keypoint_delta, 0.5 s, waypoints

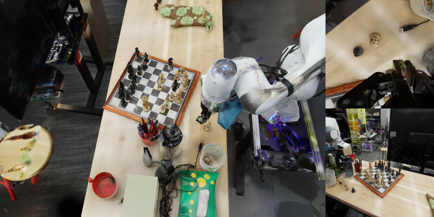R 164 918 427, -1 100 2, -64 1 -77, 14. Camera 1101, -1 89 46, 100 1 0

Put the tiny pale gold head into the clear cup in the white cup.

R525501385492500484509499505
